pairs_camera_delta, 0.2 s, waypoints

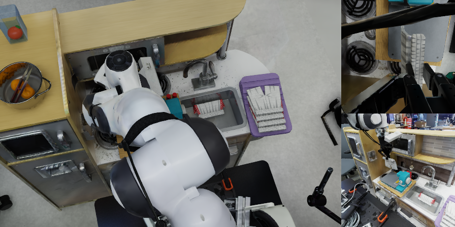R -138 -26 1345, -2 31 95, 30 91 -29, 17. Camera 1462, 0 -42 -91

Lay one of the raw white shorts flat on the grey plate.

position x=+18 y=+2 z=+64 rotation rx=+2.7 ry=-1.0 rz=-0.7 grip=-17
